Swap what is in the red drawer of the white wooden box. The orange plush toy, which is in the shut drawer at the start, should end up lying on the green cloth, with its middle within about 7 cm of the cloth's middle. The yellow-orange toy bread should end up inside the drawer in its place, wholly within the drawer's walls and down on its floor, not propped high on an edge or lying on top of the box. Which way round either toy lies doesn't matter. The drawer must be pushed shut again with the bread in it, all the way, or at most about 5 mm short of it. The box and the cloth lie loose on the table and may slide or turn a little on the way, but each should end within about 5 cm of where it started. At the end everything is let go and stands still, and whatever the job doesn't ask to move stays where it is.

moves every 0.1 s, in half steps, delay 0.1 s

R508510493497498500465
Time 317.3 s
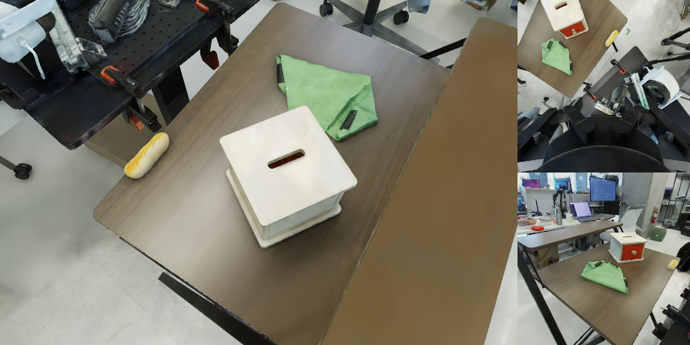C563 R452548387501600501401501488085

R514522485496496498465
R533550468490492498466
R545572455486490496481
R562596440483486496500
R567606433482486495500
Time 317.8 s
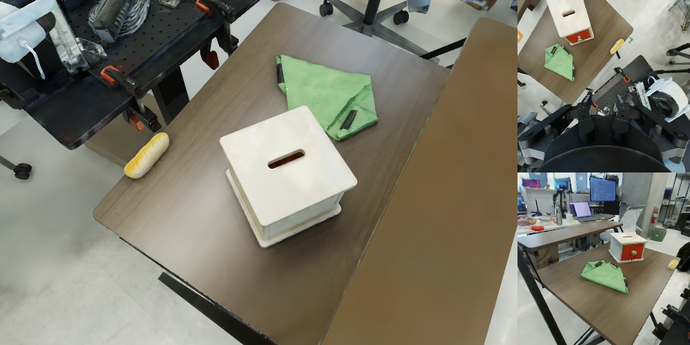C563 R459557380503600493401502483050

R573614431480484496500
R571614432479484494500
R571614432480482496500
R571614432480484496500
R571614432480484496500
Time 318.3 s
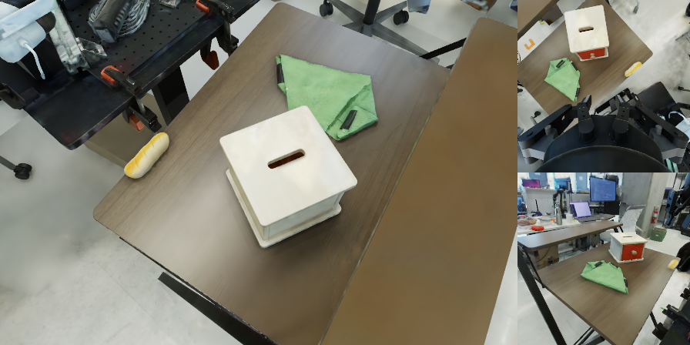C563 R476581363510597477405503470050

R570612434479484494500
R562604440480484496500
R557596447482486497500
R541570464489490499500
R527548476493494498500
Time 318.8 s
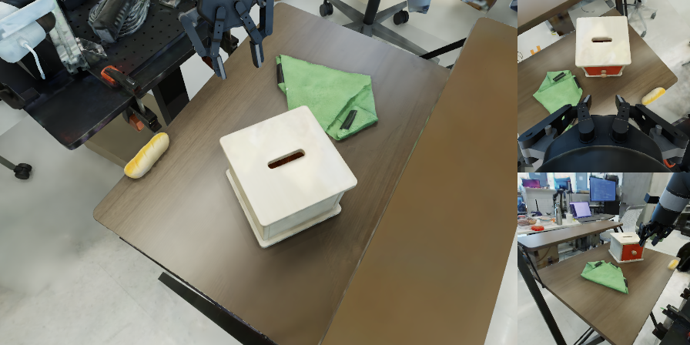C563 R491604348517592463409500459050

R511520491
R503512497
R500504503
R500504503
R500502503
R500502503
R500502503
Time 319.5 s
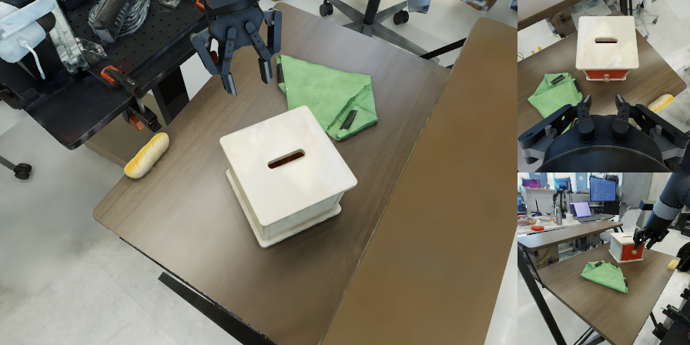C563 R493608346518591462410500457050

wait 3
R500510494
R502518485
R507542462
R512556444
R517562434
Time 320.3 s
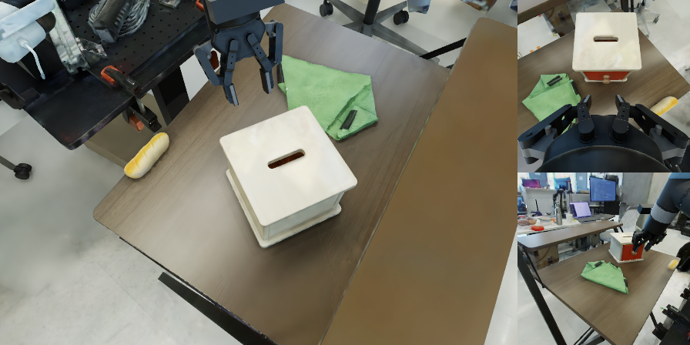C563 R494613342518591462410500457050

R520556438
R516540451
R512526465
R505510482500500500460
R504504489500500500460
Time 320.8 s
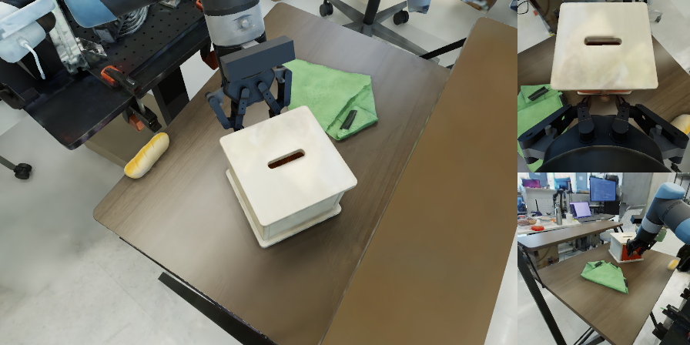C563 R498623332518591462410500457050

R500500494500500500460
R499500496500500500466
R499500498500500500478
R499500498500500500478
R494500508500500500478
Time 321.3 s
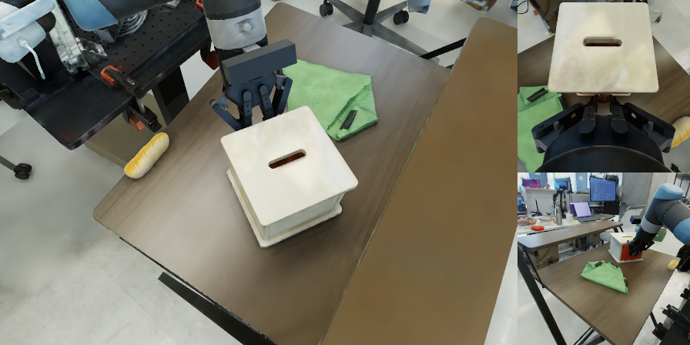C563 R498623331518591462410500457022

R489500518
R477500544
R471500560
R464500574
R462500576
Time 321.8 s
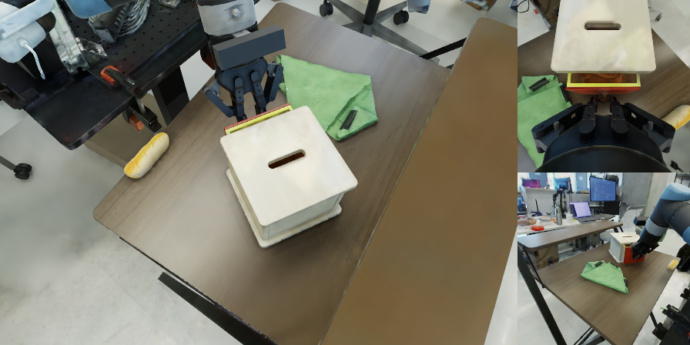C563 R494623339518591462410500457022

R462498576
R464498574
R474498555
R480498538
R490498516500500500530
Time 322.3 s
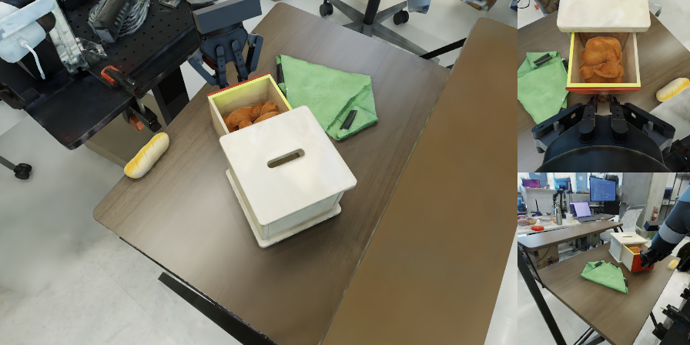C563 R487623355518591463410500457022

R494498508500500500530
R498498501500500500530
R498496501498500501522
R500496500497500500509
hold
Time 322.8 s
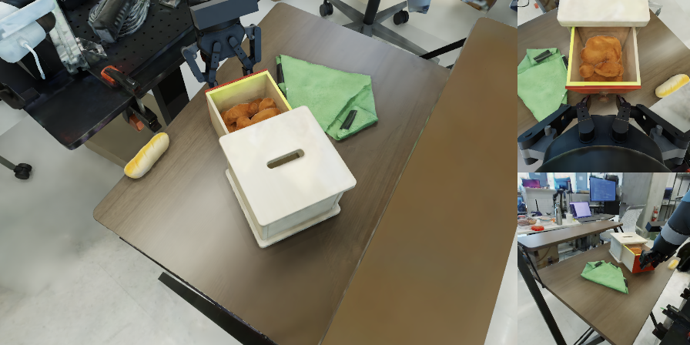C563 R486623357518591462410500457052

hold
hold
hold
R500486500505500503500
R498472501512500505500
R498436501523502511500
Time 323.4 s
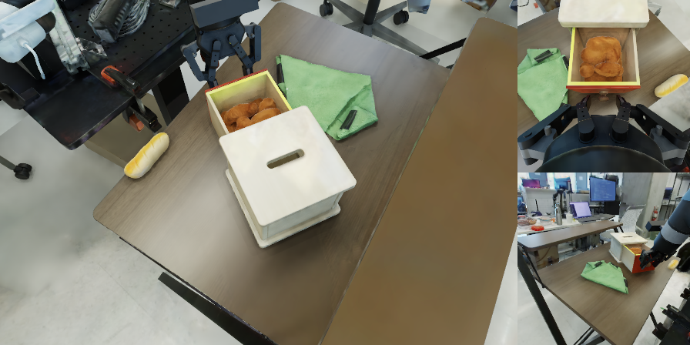C563 R486622357517592464410500457052

R497412503532502515500
R508410485534502515500
R515430468533500513500
R530464437530500513500
R536484420527500513500
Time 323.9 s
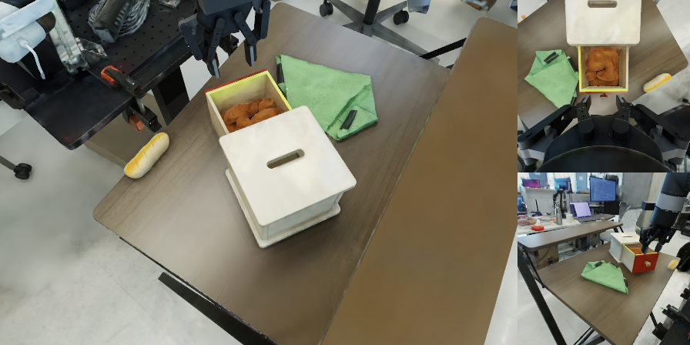C563 R487606354506599488409500457052

R535502427519500510500
R522502449514500507500
R509504476505500503500
R504502489
hold
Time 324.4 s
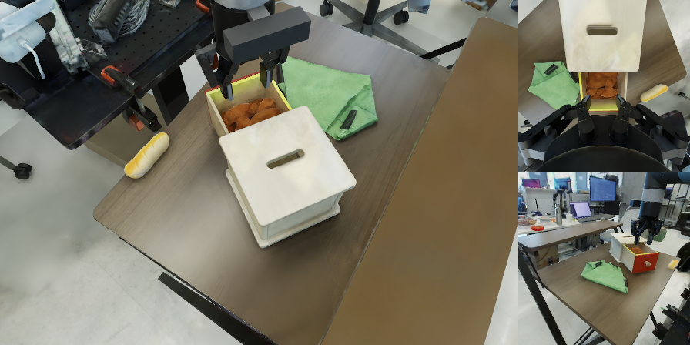C563 R492605342500600500409500458052

hold
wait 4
R505510488
R510520475
R513544473
R510560478
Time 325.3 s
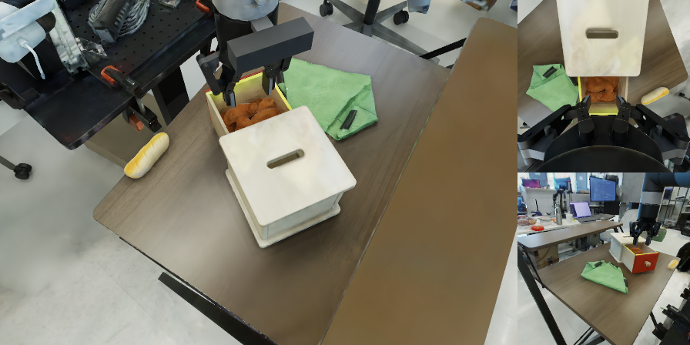C563 R494608340500600500409500458052

R505560488
R500548494
R497528500500500500460
R497514503500500500460
R497504503503500500460
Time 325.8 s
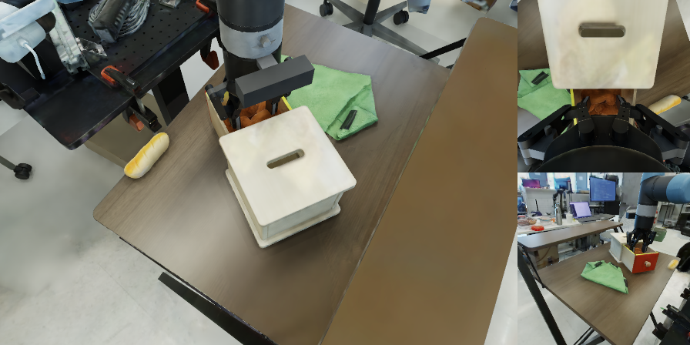C563 R495618337500600500410500457044

R497502503503500500463
R498502501501500502467
R498502501500500500467
R498502501500500500467
hold
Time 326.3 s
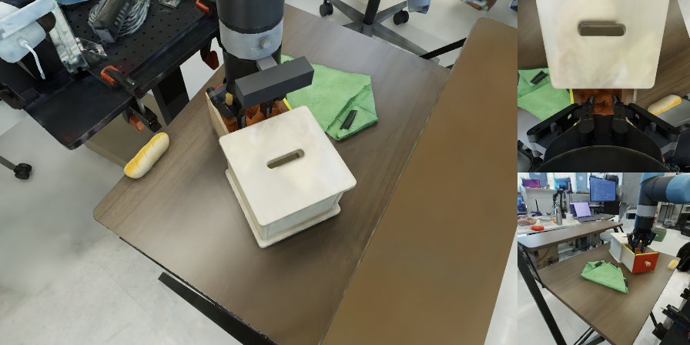C563 R495618337500600500410500457032

hold
hold
R497488505
R493476514
R495450512
R497434508
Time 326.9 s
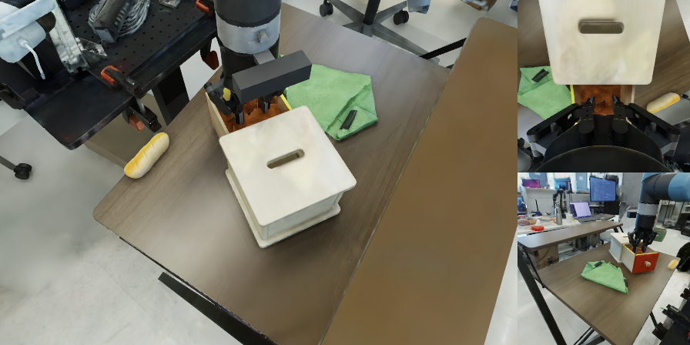C563 R494616339500600501410500457032

R501408502
R500396500
R506394500
R510404505
R535434522
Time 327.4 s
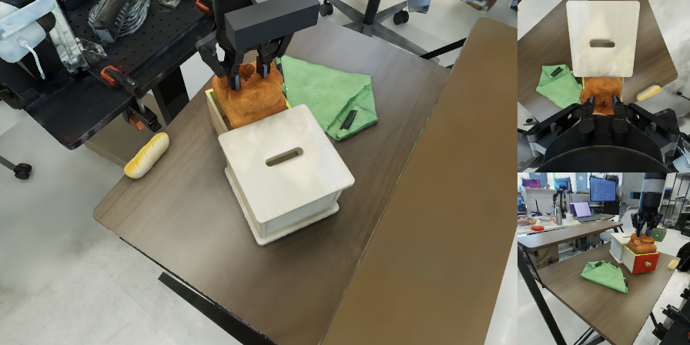C563 R494596340499600501410500457032

R554460538
R587488562
R603500578
R611534584
R604560576
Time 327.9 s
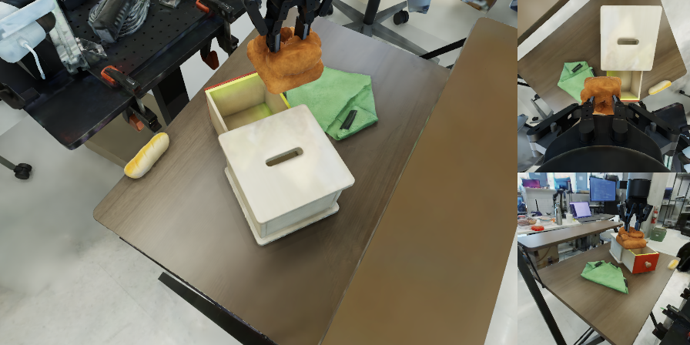C563 R510590352500600501410500457032

R587594562
R574610554
R546610534
R528600520
R510570505
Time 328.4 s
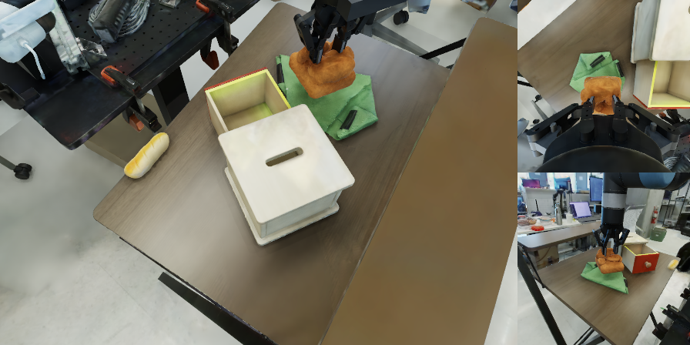C563 R526612365500600500410500457033

R505548503
R501520502
R500510500
hold
hold
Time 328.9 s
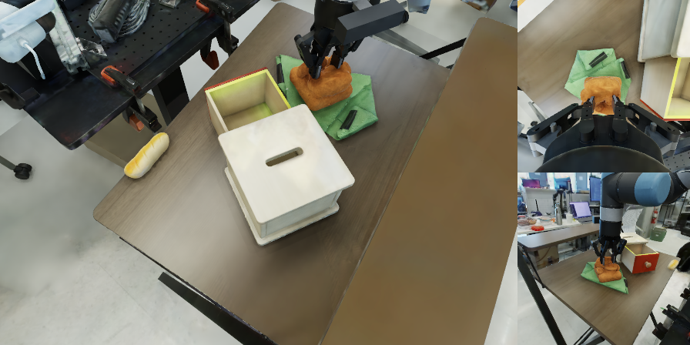C563 R527620365500600500410500457033

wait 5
R500500500500500500517
R500500500500500500517
R500500500500500500517
R500498500500500500512
R500486500
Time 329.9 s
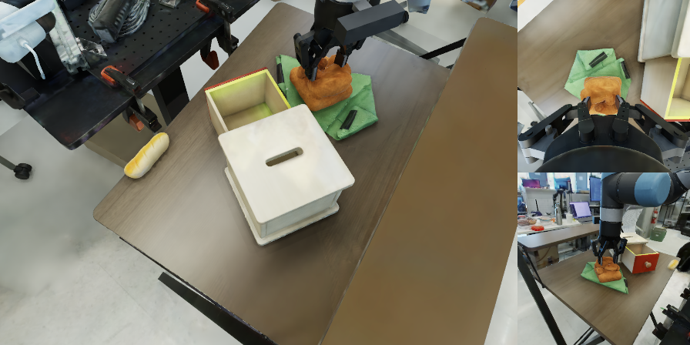C563 R527620365500600500410500457049

R501472502
R495450497500504500500
R488434492500506500500
R456438477499520498500
R431450464499528498500
